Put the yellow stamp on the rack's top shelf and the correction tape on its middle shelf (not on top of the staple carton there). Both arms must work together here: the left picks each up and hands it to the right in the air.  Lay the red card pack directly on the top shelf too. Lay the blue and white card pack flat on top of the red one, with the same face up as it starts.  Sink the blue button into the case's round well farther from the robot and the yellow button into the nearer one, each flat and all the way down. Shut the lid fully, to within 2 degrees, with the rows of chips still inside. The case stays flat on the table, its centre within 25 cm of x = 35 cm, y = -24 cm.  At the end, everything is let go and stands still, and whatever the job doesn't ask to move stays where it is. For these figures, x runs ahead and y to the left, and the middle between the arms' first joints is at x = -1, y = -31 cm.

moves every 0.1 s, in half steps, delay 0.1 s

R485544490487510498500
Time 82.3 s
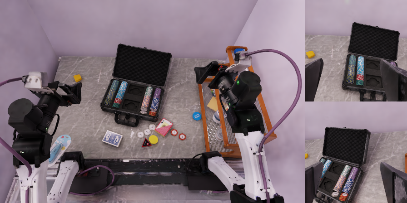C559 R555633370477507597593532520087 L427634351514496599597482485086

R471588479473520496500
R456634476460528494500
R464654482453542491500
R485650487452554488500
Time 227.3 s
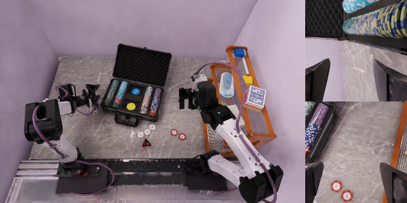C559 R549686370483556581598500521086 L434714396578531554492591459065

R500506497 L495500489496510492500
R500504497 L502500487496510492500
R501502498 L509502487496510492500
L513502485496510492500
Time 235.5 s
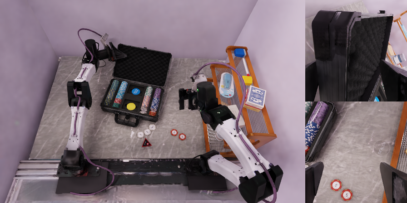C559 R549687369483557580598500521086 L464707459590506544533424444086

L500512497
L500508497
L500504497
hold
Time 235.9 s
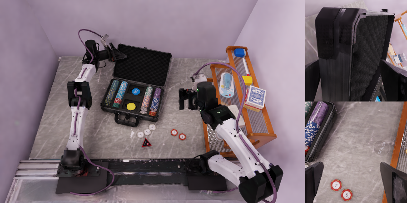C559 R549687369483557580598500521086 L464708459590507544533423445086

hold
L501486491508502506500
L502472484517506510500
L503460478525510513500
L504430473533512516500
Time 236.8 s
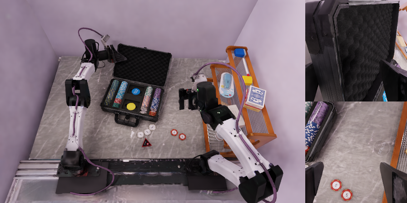C559 R549687369483557580598500521086 L463708456590511541538436433086

L506412457544518517500
L506400453546520515500
L508400457537520509500
L511404464529518504500
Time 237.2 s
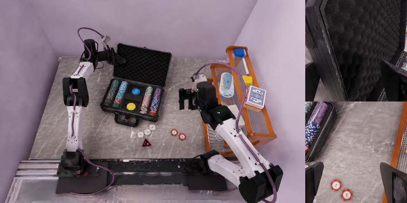C559 R549687369483557580598500521086 L462708453590514541542449425087

L512410469523518499500
L512414472520516497500
L512412472520516497500
L512412472518516495500
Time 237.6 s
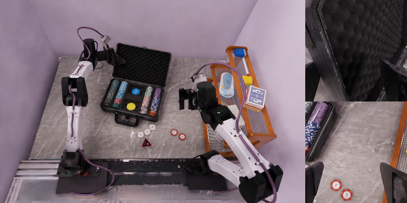C559 R549687369483557580598500521086 L461707453590515541543453423087

L511414474515516496500
L511420478515514496500
L513434485515510496500
L516450492516508499500
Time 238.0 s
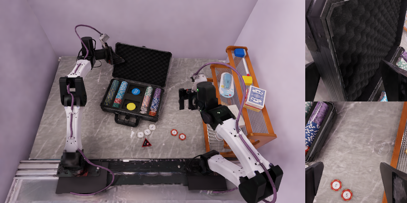C559 R549687369483557580598500521086 L460701450592513538540454421087

L515470496513506499500
L514492500507502500500
L512510504
L511516505
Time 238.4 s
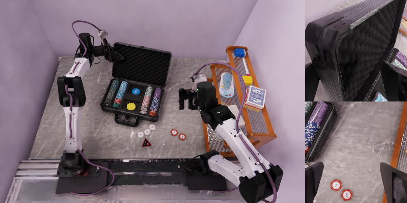C559 R549687369483557580598500521086 L461694449593510536536460416087

L511518505
L509520504494498501500
L509520504494498501500
L508520503493498500500
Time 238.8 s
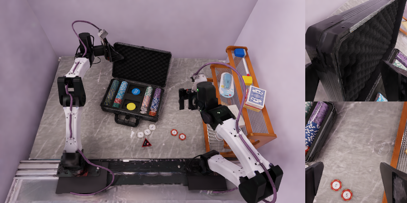C559 R549687369483557580598500521086 L461693449593509536536461415087

L506520502493500500500
L504518501493500500500
L503518500493500500500
L503518500493500500500
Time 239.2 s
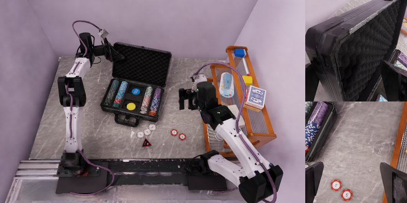C559 R549687369483557580598500521086 L461693450592509537537461416087

L500506486504504505500
L499494470515508510500
L497486459526510516500
L495476445529512518500
L493470437531512519500
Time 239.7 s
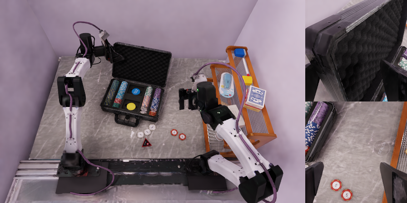C559 R549687369483557580598500521086 L461694449592511537539471413087

L494468432533514519500
L495468428535516520500
L495468428538516519500
L496472426538518519500
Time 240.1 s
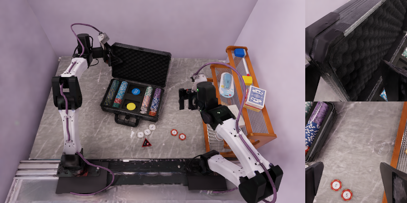C559 R549687369483557580598500521086 L459691443591515538539489409087

L497472424541518519500
L497474417543518523500
L496476412547518523500
L495480406549518527500
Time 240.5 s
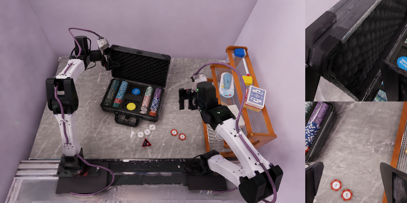C559 R549687369483557580598500521086 L457689434590520539537512408087

L494484405551518529500
L488496403551518529492
L481508406551516529492
L462532412547508531488
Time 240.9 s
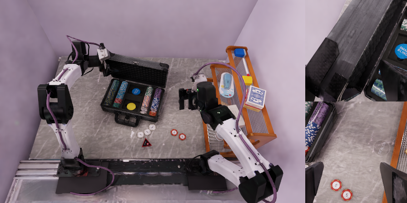C559 R549687369483557580598500521086 L459684420591522536525541412080

L445552422544500531493
L432568430546496532489
L423572439547490533493
L420578446549488535488
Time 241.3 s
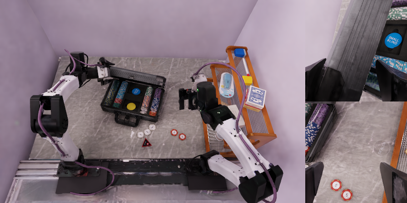C559 R549687369483557580598500521086 L457688407590524535515560421073

L423582450549486535489
L430566475538484529495
L433570484536486528500
L430570488538486527500
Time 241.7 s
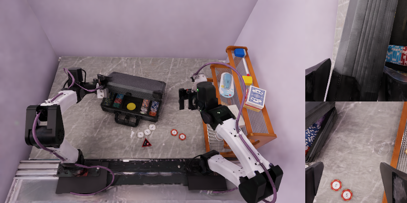C559 R549687369483557580598500521086 L454697397589526538506575434062

L500500500500500500500
L500500500500500500500
L497478515
L485500507
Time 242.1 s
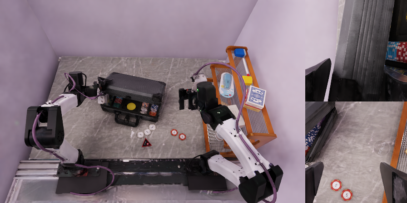C559 R549687369483557580598500521086 L454699395589526538502580440062

L486514500496496499500
L486512500496496499500
L477516508496494499512
L467518516496494499512
